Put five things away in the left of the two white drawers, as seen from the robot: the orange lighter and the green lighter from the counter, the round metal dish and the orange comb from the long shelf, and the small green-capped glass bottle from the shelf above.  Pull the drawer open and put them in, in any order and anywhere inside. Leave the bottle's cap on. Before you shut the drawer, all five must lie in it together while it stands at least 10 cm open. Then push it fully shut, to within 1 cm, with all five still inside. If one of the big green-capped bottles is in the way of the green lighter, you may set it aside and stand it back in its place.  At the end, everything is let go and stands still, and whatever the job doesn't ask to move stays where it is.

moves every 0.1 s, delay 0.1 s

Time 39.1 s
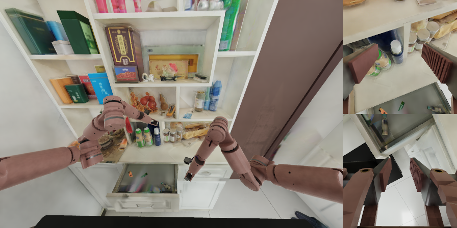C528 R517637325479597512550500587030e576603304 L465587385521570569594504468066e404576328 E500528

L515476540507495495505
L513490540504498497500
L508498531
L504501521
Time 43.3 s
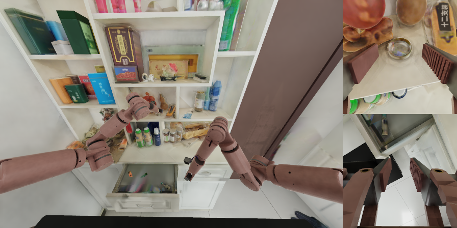C528 R517637325479597512550500587030e576603304 L468584414515561578598500482065e414577325 E500528

L503513515
L501510511
L500506507
L500503504500499500460
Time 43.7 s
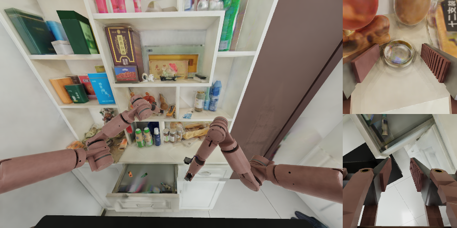C528 R517637325479597512550500587030e576603304 L469588419515561578598500481062e414577325 E500528

L500500501500499500460
L500500500500500500460
L500500500500500500460
L500500500500500500460
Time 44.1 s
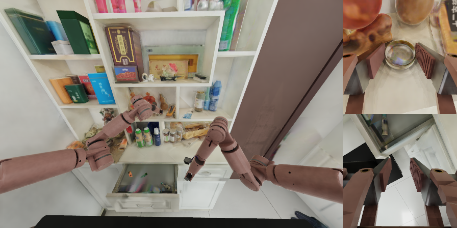C528 R517637325479597512550500587030e576603304 L469589420514561578598500482046e415577325 E500528

L500500500500500500460
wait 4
L500493494
L499486489
L497482470
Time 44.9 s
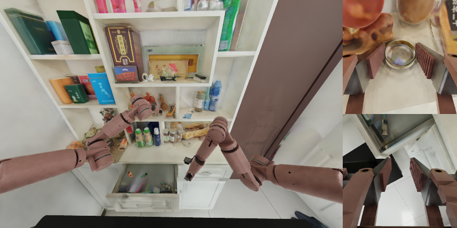C528 R517637325479597512550500587030e576603304 L468588418513561578599500483046e415577325 E500528

L496482453
L498485443500502500490
L497490436499504500490
L497507438496512502490e505523488
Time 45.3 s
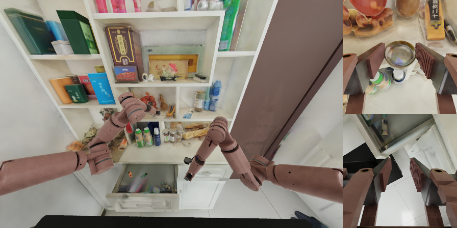C528 R517637325479597512550500587030e576603304 L466580397514562577598501481046e416581323 E500528

L496523440494519503490e498529487
L496540448493525503490
L496549457493530504490
L493556461493532503490
